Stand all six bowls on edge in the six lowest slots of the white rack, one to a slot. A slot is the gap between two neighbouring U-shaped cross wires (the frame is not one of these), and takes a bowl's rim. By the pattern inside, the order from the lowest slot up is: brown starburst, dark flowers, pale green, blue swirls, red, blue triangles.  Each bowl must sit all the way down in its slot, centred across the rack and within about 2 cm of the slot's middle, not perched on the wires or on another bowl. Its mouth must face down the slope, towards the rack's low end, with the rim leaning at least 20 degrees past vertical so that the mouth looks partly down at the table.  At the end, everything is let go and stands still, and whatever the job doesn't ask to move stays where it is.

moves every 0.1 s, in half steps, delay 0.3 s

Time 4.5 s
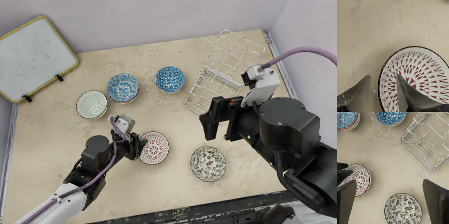C568 R530613298466553578594523526087 L477668297555545570583474451032

L492502503
L492500503
L492500503
L492502503
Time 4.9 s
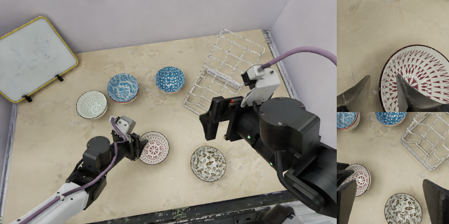C568 R530613298466553578594523526087 L477670297556545570583474450032

L494502502
L496502501
L496502501
hold
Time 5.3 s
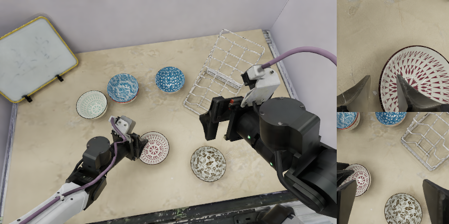C568 R530613298466553578594523526087 L477669297556545570583474450032

hold
hold
hold
hold
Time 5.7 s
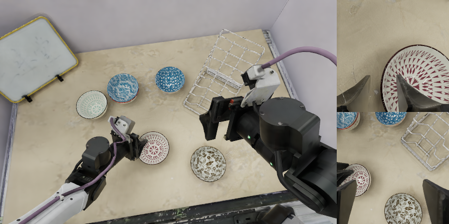C568 R530613298466553578594523526087 L476670297555545570583474451032

L500500500498500501468
L500500500498500501468
L500500500498500501480
L500500500498498501495
L500500500498498501495
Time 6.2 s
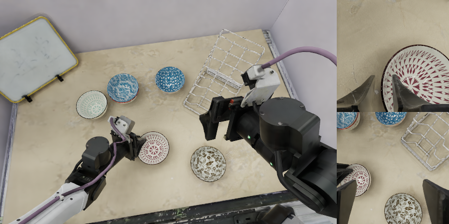C568 R530613298466553578594523526087 L476670297555545570583474451006

L500500500498498501495
L500470500
L500440500500500500495
L511418505512506504495
L527398518529514504495
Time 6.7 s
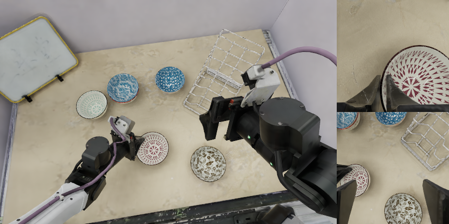C568 R530613298466553578594523526087 L476670297555545570583474451006

L541388532547520505495
L551392536555524506495
L554394536561526507495
L556384544568528504495
